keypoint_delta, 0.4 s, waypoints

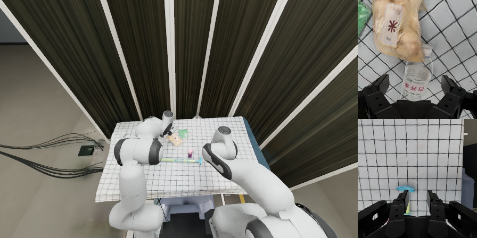R 245 921 416, -1 100 0, -2 0 -100, 31. L -115 1048 697, -13 98 13, -65 1 -76, 82. Camera 1141, 0 77 64, 100 0 0

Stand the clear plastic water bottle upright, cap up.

R500500500500500505500500496 L473504520488498519515501491
